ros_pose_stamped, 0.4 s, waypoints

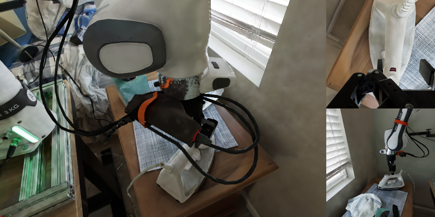R 387 -264 160, -1 -4 -100, -49 87 -3, 58. Camera 273 -488 551, 19 65 -74, 91 -40 -12
pose: {position: {x: 0.3870, y: -0.2642, z: 0.1604}, orientation: {x: 0.252, y: -0.968, z: 0.017, w: 0.010}}
gripper: {position: 0.0583}

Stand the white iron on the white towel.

pose: {position: {x: 0.3935, y: -0.2708, z: 0.1115}, orientation: {x: 0.230, y: -0.973, z: -0.001, w: -0.002}}
gripper: {position: 0.0581}
